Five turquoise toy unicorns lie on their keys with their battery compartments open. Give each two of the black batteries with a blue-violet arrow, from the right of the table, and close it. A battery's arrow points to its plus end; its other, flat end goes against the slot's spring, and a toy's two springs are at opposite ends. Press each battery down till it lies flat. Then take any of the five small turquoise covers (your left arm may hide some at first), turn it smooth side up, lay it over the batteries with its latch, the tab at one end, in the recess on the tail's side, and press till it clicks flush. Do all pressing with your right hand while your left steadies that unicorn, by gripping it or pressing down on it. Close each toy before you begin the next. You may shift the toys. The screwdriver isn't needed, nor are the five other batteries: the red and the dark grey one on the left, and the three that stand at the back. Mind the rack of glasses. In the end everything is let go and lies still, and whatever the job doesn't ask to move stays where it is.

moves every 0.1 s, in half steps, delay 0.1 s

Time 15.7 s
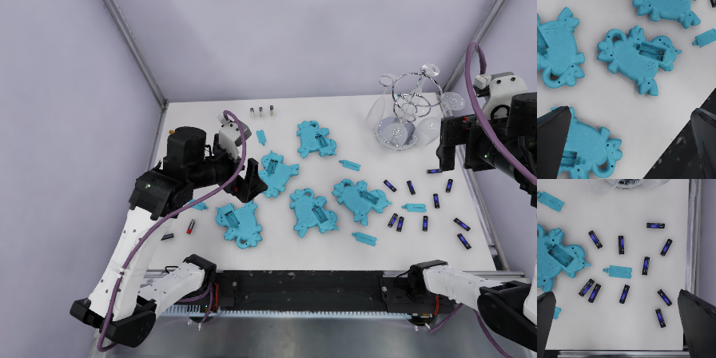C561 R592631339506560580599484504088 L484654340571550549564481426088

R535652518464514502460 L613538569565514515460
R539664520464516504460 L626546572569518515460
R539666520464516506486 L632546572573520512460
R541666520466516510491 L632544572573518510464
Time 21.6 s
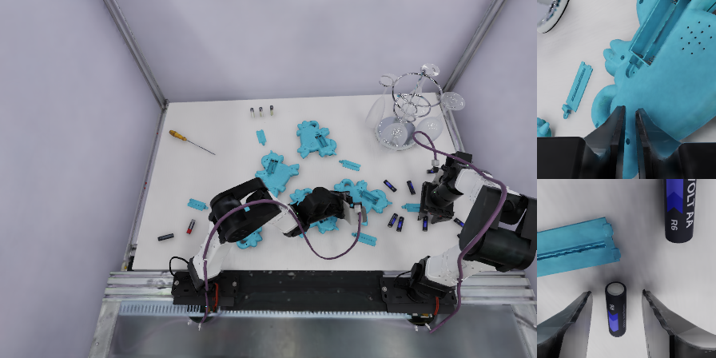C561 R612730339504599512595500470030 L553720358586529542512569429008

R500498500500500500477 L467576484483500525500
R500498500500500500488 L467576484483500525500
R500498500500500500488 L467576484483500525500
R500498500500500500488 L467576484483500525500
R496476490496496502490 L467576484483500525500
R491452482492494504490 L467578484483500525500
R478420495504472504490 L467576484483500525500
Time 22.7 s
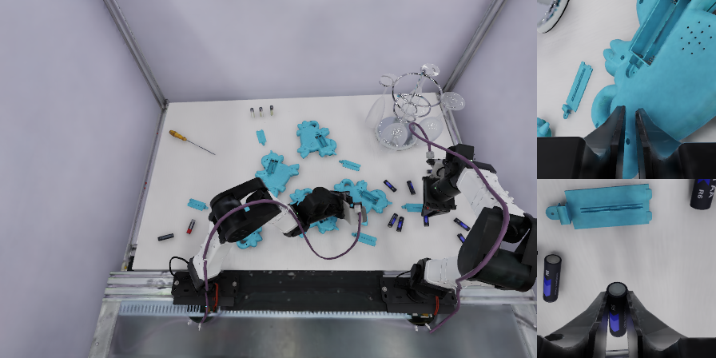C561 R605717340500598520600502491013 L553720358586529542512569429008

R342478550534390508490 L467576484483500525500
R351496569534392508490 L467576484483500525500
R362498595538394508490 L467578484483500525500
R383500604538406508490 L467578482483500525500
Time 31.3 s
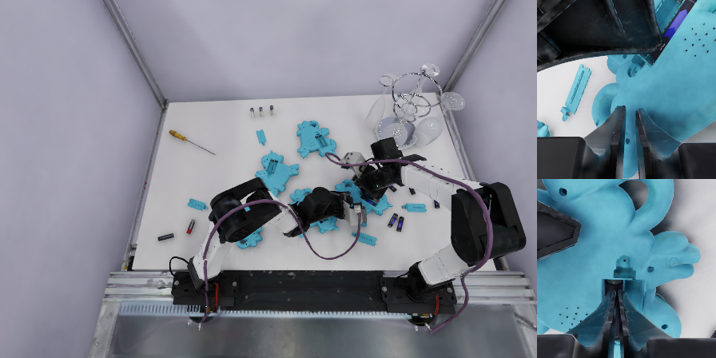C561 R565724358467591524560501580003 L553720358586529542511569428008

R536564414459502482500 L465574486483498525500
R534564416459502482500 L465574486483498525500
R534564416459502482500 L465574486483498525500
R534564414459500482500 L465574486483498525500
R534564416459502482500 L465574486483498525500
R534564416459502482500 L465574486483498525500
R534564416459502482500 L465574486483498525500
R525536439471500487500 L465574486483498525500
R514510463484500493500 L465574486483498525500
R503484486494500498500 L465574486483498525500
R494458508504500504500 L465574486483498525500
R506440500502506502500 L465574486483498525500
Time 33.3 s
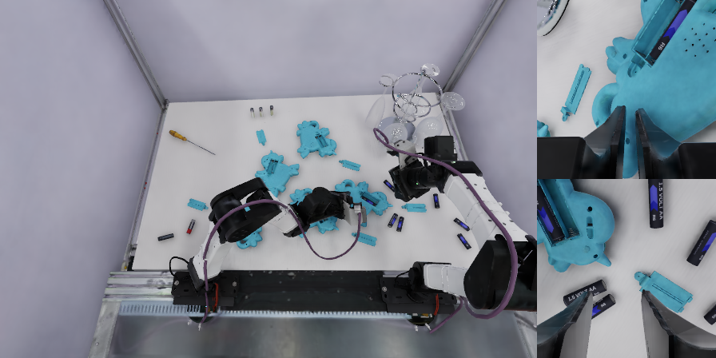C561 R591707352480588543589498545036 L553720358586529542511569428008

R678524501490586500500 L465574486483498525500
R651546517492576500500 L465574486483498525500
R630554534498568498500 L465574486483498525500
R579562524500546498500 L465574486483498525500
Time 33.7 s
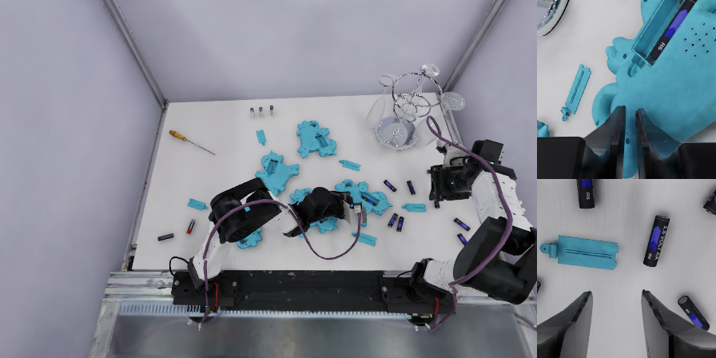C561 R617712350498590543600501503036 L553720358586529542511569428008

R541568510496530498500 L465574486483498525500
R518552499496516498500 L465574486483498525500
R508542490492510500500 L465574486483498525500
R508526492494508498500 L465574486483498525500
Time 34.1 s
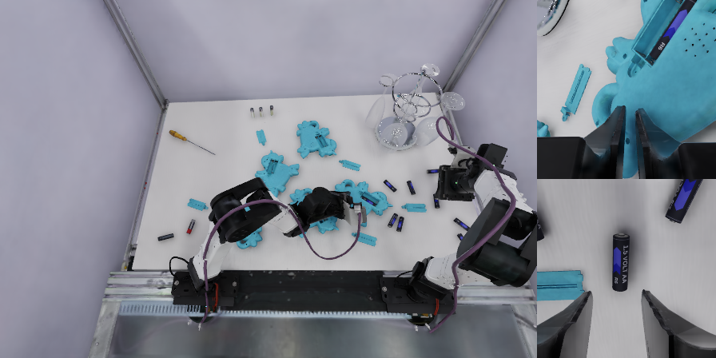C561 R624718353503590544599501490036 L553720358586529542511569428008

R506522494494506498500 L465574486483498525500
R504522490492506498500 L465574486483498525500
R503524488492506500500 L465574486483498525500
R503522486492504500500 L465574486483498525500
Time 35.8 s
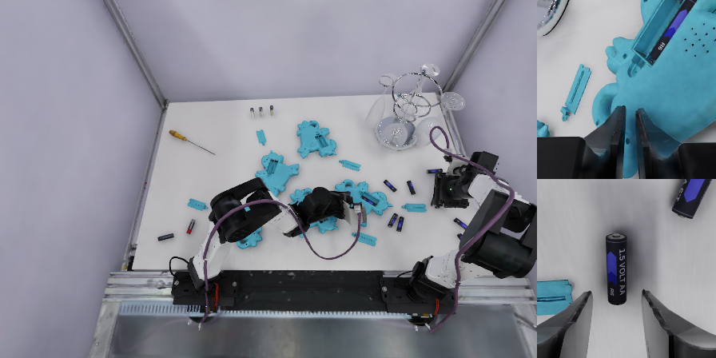C561 R624727351505591541599501487036 L553720358586529542511569428008

R502512506 L465574486483498525500
R500506506 L465574486483498525500
R500502504 L465574486483498525500
L465574486483498525500
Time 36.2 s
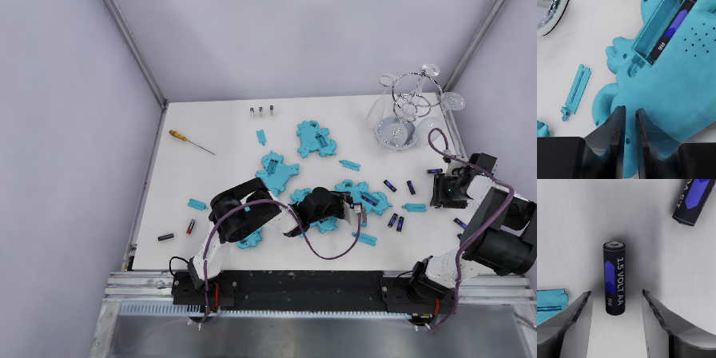C561 R624729352505591541599500487036 L553720358586529542511569428008

L465574486483498525500
L465574486483498525500
L465574486483498525500
L465574486483498525500
L465574486483498525500
R500500502500500500464 L465574486483498525500
R500500502500500500464 L465574486483498525500
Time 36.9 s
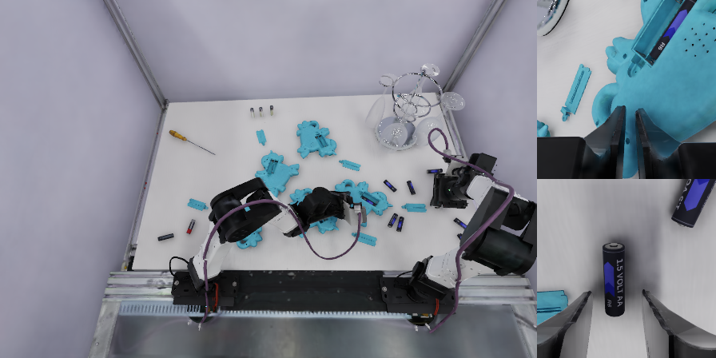C561 R624729352505591542599500487030 L553720358586529542511569428008

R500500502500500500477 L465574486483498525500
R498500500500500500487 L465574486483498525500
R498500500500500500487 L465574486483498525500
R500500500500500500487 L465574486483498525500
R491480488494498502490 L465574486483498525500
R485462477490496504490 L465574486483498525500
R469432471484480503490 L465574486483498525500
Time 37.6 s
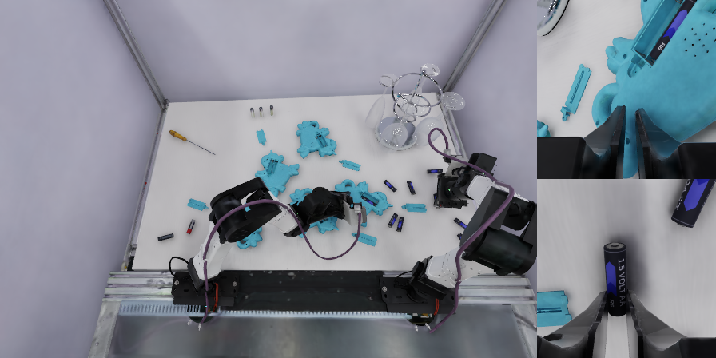C561 R624729351505591541599501487013 L553720358586529542511569428008

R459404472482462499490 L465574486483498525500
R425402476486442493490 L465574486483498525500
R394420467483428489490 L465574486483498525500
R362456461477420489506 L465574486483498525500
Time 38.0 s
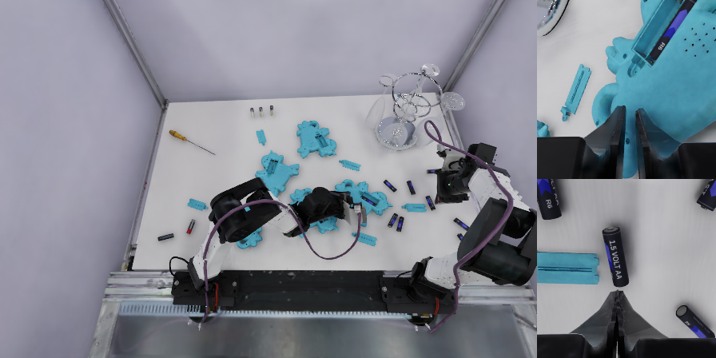C561 R617718350500593537600499503000 L553720358586529542511569428008

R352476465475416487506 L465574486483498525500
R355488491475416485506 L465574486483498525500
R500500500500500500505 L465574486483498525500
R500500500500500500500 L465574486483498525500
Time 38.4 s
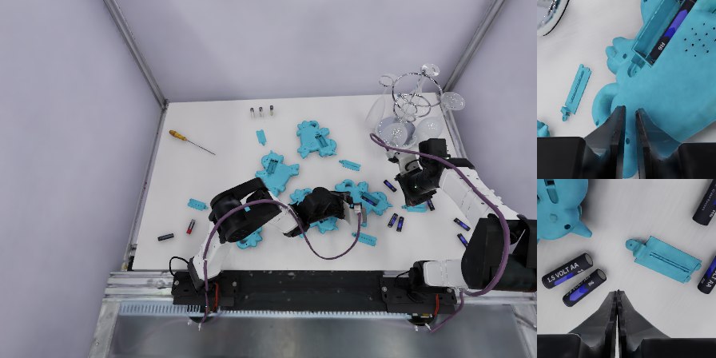C561 R592716347490596525589498545001 L553720358586529542511569428008

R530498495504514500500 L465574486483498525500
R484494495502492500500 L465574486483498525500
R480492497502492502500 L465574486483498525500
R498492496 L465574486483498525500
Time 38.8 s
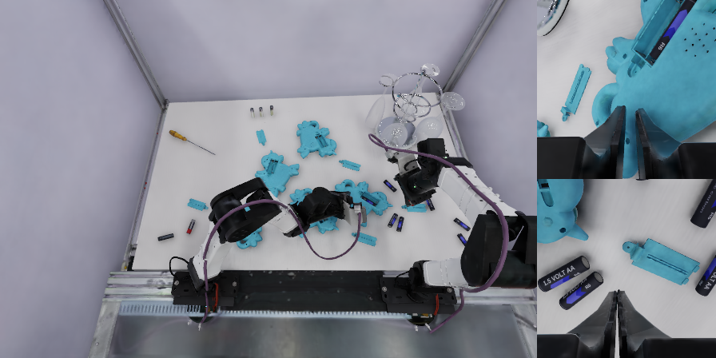C561 R595717348492596525591496542002 L553720358586529542511569428008

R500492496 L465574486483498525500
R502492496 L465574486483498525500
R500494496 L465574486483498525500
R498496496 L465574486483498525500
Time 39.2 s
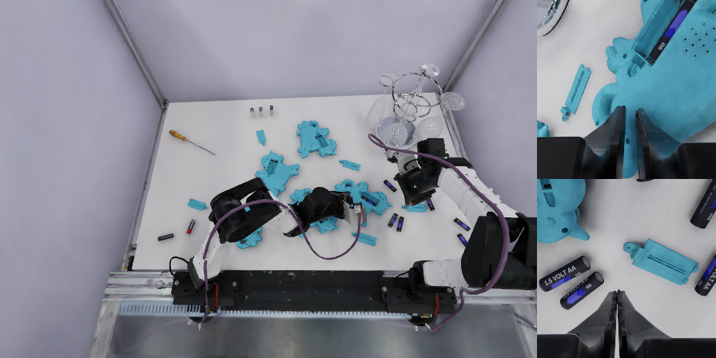C561 R594716348492596527591496542002 L553720358586529542511569428008

R498500494 L465574486483498525500
R498502494 L465574486483498525500
R498502494 L465574486483498525500
R511494481500502506500 L465574486483498525500
R523484469504504508500 L465574486483498525500
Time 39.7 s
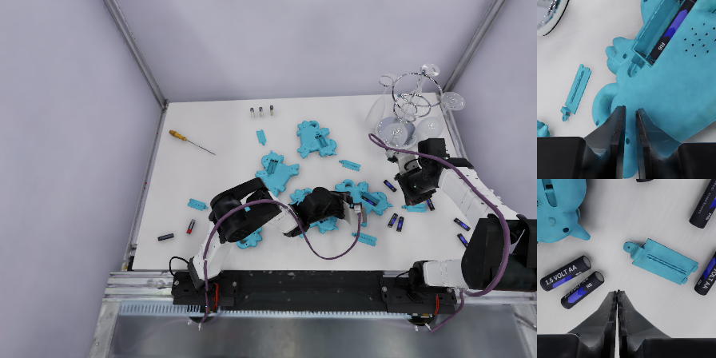C561 R594715348492596527591496542002 L553720358586529542511569428008

R561482475513516511534 L465574486483498525500
R590482492521522511534 L465574486483498525500
R606500529522526509524 L465574486483498525500
R605514561524524505500 L465574486483498525500
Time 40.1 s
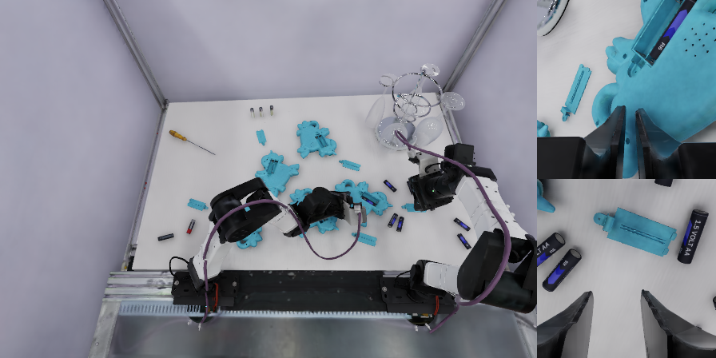C561 R605713343491594534597499526035 L553720358586529542511569428008

R567538561518512501500 L465574486483498525500
R538552548514504501500 L465574486483498525500
R520532537514498497500 L465574486483498525500
R509520526510496498500 L465574486483498525500
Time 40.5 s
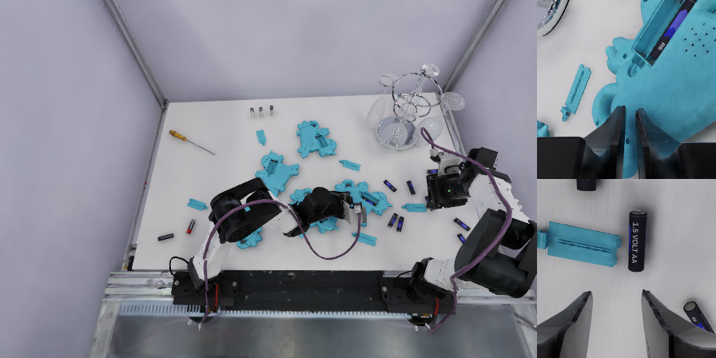C561 R615719347493592539599502515036 L553720358586529542511569428008

R509504526510496498500 L465574486483498525500
R509502524508496498500 L465574486483498525500
R507502518506496498500 L465574486483498525500
R507504516504496498500 L465574486483498525500
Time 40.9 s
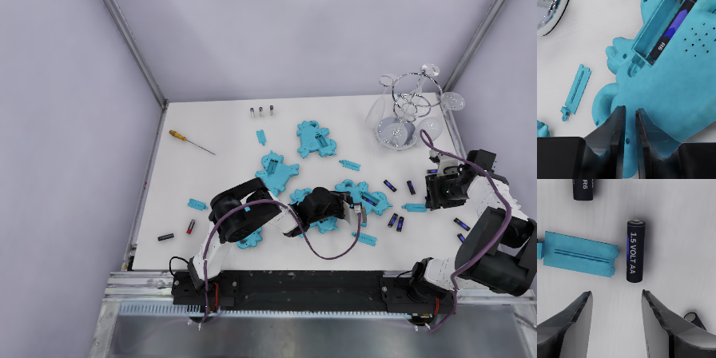C561 R616720348493591541599501515036 L553720358586529542511569428008

R505504514504496498500 L465574486483498525500
R502502510 L465574486483498525500
R502498508 L465574486483498525500
R500498504 L465574486483498525500
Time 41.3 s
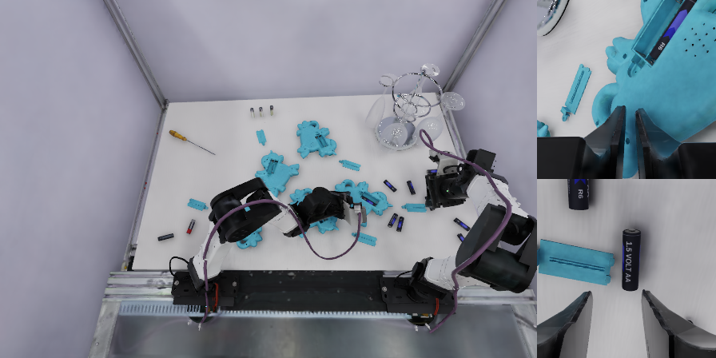C561 R616721350493590542599500516036 L553720358586529542511569428008

L465574486483498525500
L465574486483498525500
L465574486483498525500
R510514500498502500500 L465574486483498525500
R520528501496504500500 L465574486483498525500
R518538501 L465574486483498525500
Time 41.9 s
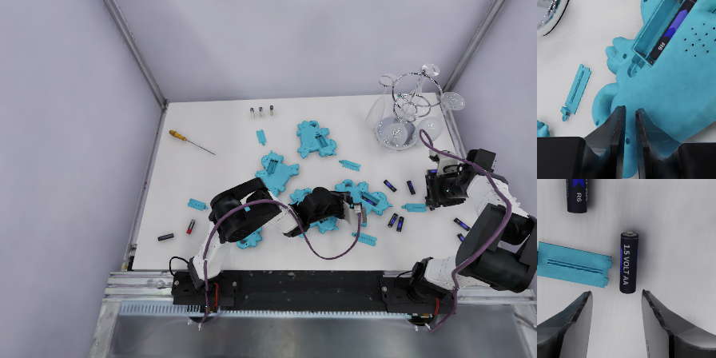C561 R617721350493590542599500516036 L553720358586529542511569428008

R514538499 L465574486483498525500
R506528500 L465574486483498525500
R504524500 L465574486483498525500
R504518500 L465574486483498525500
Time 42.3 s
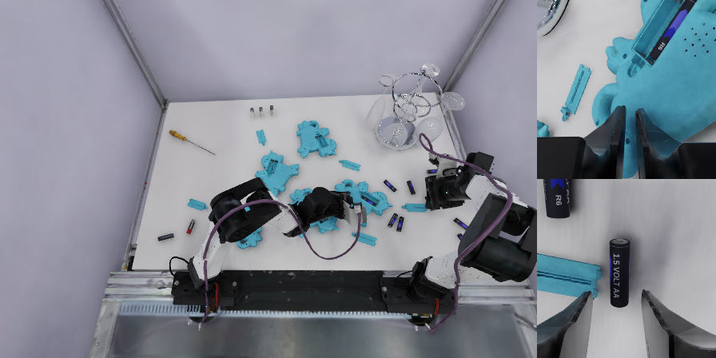C561 R618726350493591541599501515036 L553720358586529542511569428008

R502518498 L465574486483498525500
R502512496 L465574486483498525500
R502508496 L465574486483498525500
R500506496 L465574486483498525500
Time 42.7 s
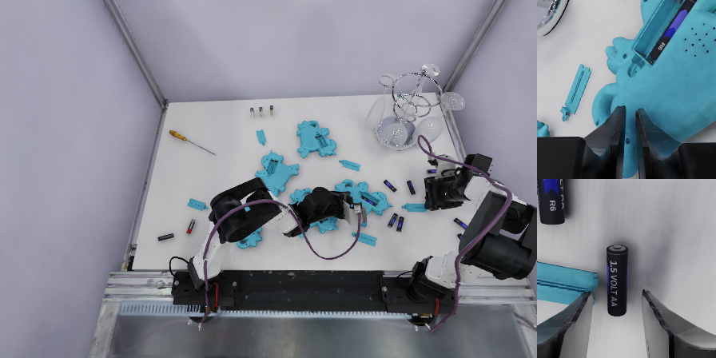C561 R619728351493591542599500515036 L553720358586529542511569428008

R500506494 L465574486483498525500
R500506494 L465574486483498525500
R500506494 L465574486483498525500
R500504494 L465574486483498525500
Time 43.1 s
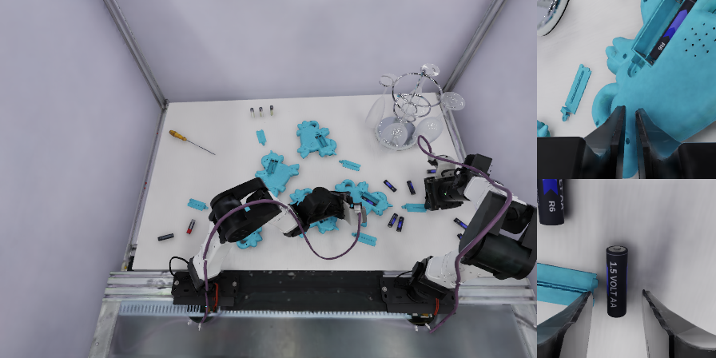C561 R619728351493591542599500515036 L553720358586529542511569428008

R502502496 L465574486483498525500
L465574486483498525500
L465574486483498525500
L465574486483498525500
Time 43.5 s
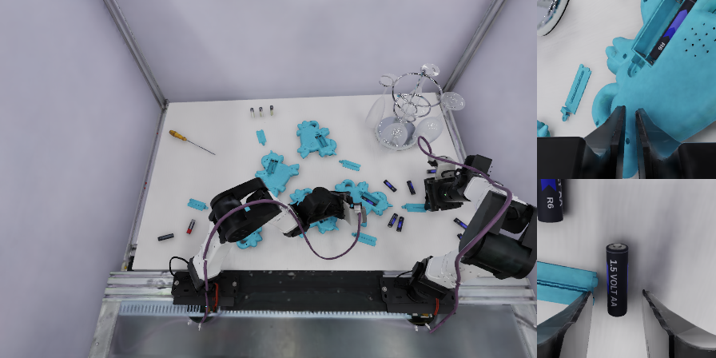C561 R619729350493591541599500515036 L553720358586529542511569428008

L465574486483498525500
R500500500500500500464 L465574486483498525500
R500500500500500500464 L465574486483498525500
R500500500500500500477 L465574486483498525500
R500500500500500500488 L465574486483498525500
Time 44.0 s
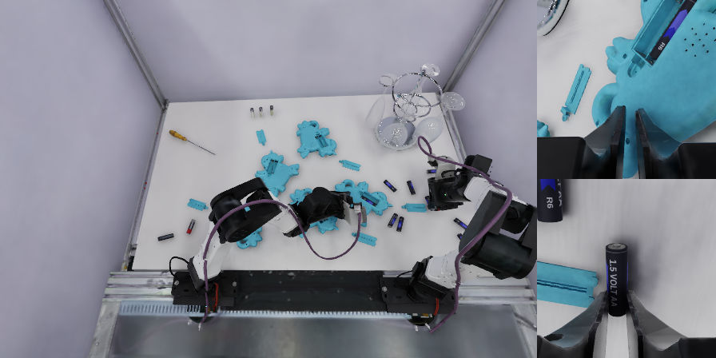C561 R619729350493591541599500515013 L553720358586529542511569428008

R500500500500500500488 L465574486483498525500
R500500500500500500488 L465574486483498525500
R493478486492498502490 L465574486483498525500
R485454473486498505490 L465574486483498525500
R464424466482482501490 L465574486483498525500
R448394466480468495490 L465574486483498525500
R411404474483450487490 L465574486483498525500
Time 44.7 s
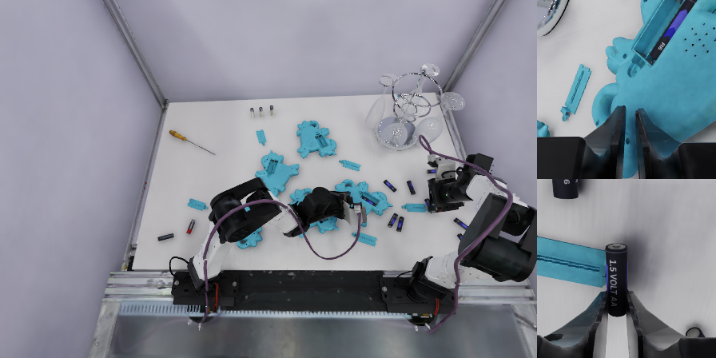C561 R616725347491593536598503517013 L553720358586529542511569428008

R370432472481440483490 L465574486483498525500
R343468484477430479490 L465574486483498525500
R338482504477430477490 L465574486483498525500
R362488535481440477490 L465574486483498525500
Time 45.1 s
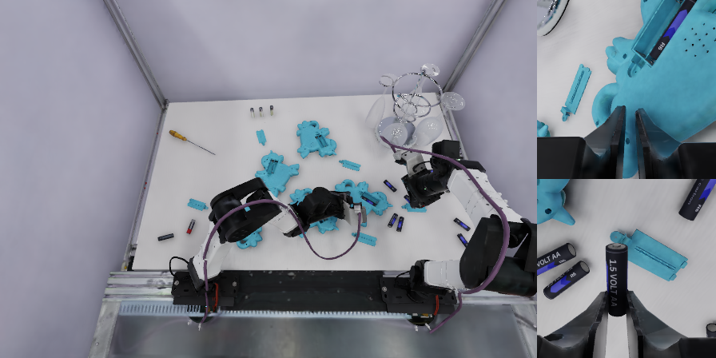C561 R595716346486596525586499552013 L553720358586529542511569428008

R383488560487450479490 L465574486483498525500
R419496554493466482490 L465574486483498525500
R442504541495476486490 L465574486483498525500
R473500519498488490490 L465574486483498525500
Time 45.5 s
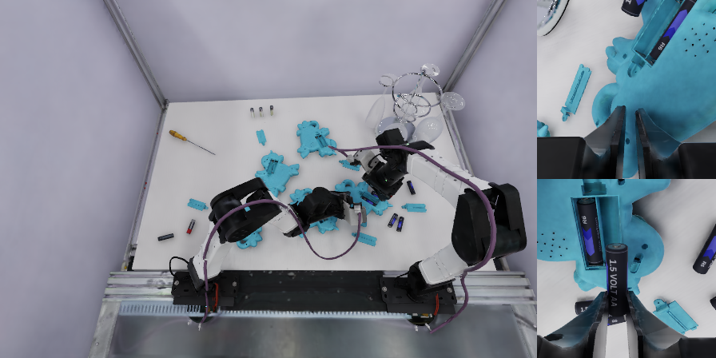C561 R575717354487598513566498575013 L553720358586529542511569428008

R491492512500496492490 L465574486483498525500
R498484510504500494490 L465574486483498525500
R498480510504500496490 L465574486483498525500
R496480510 L465574486483498525500
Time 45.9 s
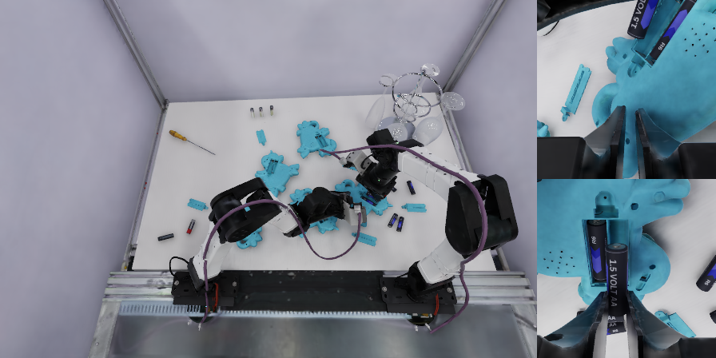C561 R573719354489599511563499577013 L553720358586529542511569428008

R496480510 L465574486483498525500
R496484508 L465574486483498525500
R500492500 L465574486483498525500
R502498496 L465574486483498525500
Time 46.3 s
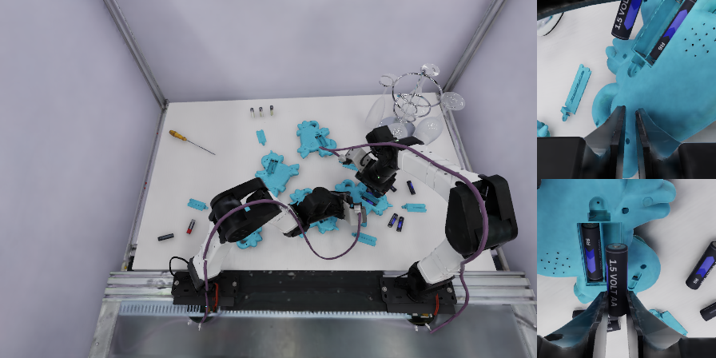C561 R572717356490599513563496578013 L553720358586529542511569428008

R502500496 L465574486483498525500
L465574486483498525500
L465574486483498525500
L465574486483498525500
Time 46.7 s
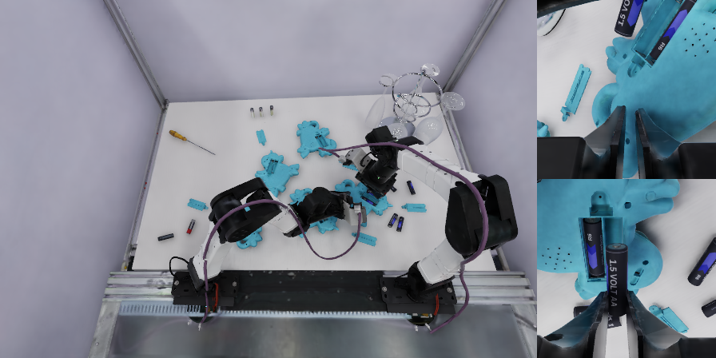C561 R573717356491599512563496578013 L553720358586529541511569428008

L465574486483498525500
R498508500498500500490 L465574486483498525500
R496518500494502498490 L465574486483498525500
R498526498492500498490 L465574486483498525500
R500530496490500496490 L465574486483498525500
R502526494492500498490 L465574486483498525500
R502522496494500498490 L465574486483498525500
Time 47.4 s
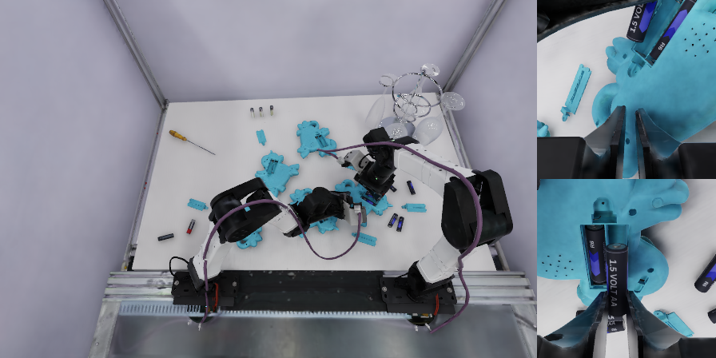C561 R573720355492599508563499577013 L553720358586529541511569428008

R500516498 L465574486483498525500
R500512498 L465574486483498525500
R500510500 L465574486483498525500
R500508500 L465574486483498525500
